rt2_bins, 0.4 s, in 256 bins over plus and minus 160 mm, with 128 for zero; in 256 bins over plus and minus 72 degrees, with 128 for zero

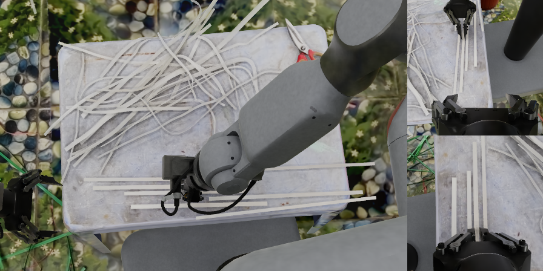R 275 46 10, 6 31 -95, 98 -19 -1, 8. L 266 277 142, -9 -46 -88, -98 20 0, 87. Camera 122 24 1121, 22 -5 -97, -22 -98 0

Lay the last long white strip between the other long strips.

0 127 123 129 128 128 128 255 128 128 128 128 128 128 1
